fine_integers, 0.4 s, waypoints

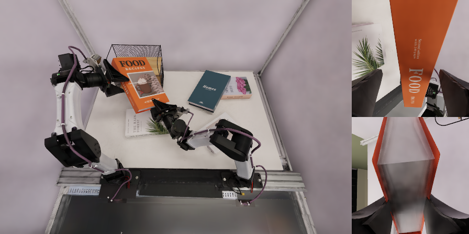R 302 137 235, 85 48 21, -6 49 -87, 37. L 352 269 307, 55 -71 -45, 2 -53 85, 85. Camera -122 16 845, 50 2 -87, 2 -100 -1
30217,13677,23498,-9948,9484,-4890,3717,35177,26857,30713,20573,3601,6081,8461

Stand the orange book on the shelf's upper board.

30217,13677,23497,-9949,9484,-4891,2722,35789,25083,30579,20524,3382,6220,6931
